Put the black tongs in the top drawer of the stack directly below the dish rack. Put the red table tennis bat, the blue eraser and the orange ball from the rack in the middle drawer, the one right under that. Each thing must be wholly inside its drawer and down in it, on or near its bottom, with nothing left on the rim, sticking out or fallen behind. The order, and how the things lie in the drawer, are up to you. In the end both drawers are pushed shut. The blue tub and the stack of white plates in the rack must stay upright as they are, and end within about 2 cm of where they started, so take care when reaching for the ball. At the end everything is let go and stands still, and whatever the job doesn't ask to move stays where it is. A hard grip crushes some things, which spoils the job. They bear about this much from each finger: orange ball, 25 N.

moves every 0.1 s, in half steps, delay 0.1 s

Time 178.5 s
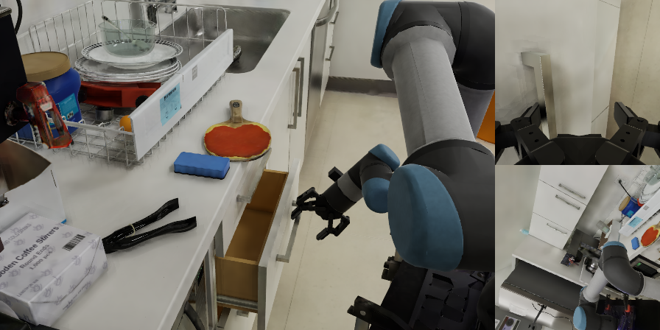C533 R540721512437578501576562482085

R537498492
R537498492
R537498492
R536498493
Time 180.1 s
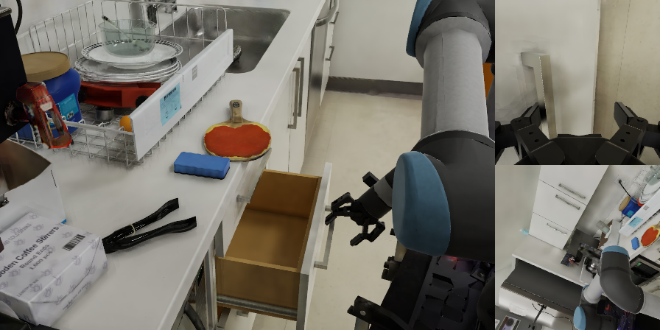C533 R562721507437578501576562482085

R528496495
R536496493
R536496493
R539498493
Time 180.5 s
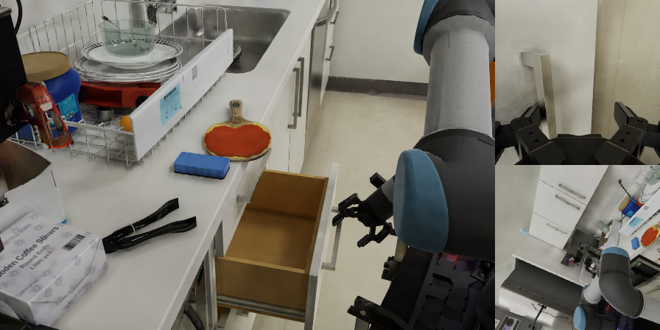C533 R567721506437578501576562482085

R539498493
R539498493
R536498493
R527496496
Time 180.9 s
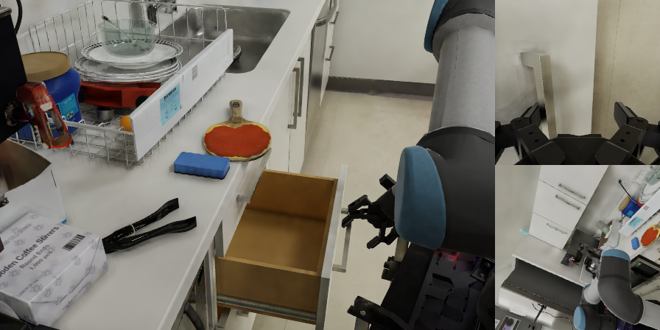C533 R573721504437578501576562482085

R528496495
R531496494
R537498492
R536498493
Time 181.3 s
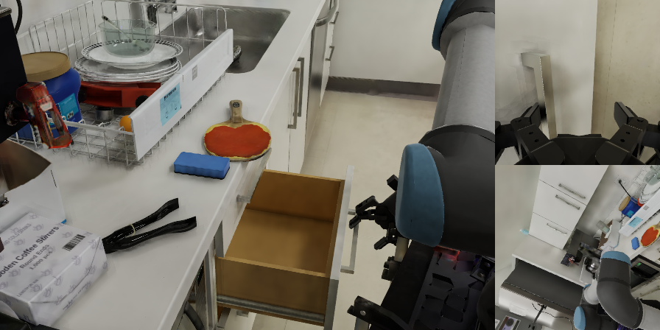C533 R578721503437578501576562482085

R537498492
R537498492
R537498492
R536498490
